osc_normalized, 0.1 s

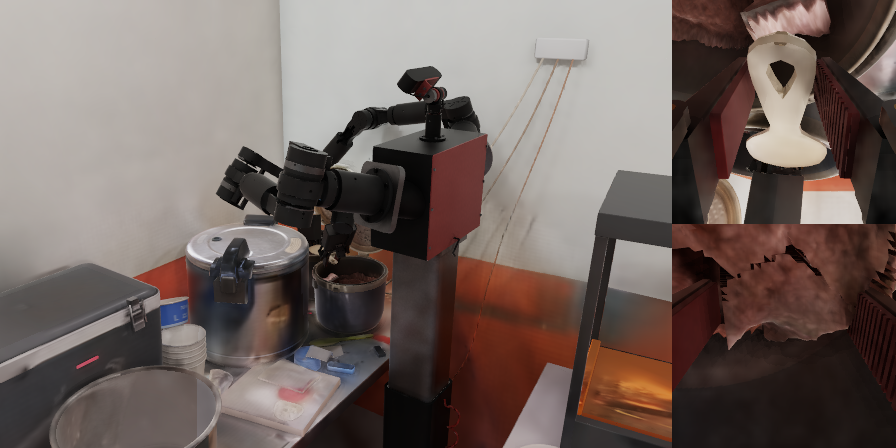R 525 -242 98, -19 17 -97, -98 8 20, 64. L 343 -117 232, 48 -40 -78, 55 83 -9, 32. Camera -763 1386 1045, 55 -76 -34, -81 -59 0

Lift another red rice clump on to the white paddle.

[0.014, 0.001, 0.004, 0.003, -0.008, 0.003, -0.52, 0.000, 0.000, 0.000, 0.000, 0.000, 0.000, 1.00]
